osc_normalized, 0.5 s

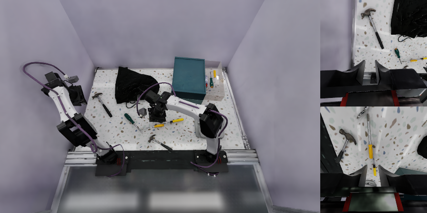R 223 10 101, -1 25 -97, 99 14 2, 38. L 287 475 203, 42 -2 -91, 19 -98 11, 30. Camera -173 12 964, 49 0 -87, -1 -100 0

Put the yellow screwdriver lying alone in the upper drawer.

[-0.014, 0.016, -0.013, -0.001, 0.000, 0.019, 0.10, 0.000, 0.000, 0.000, 0.000, 0.000, 0.000, 0.31]
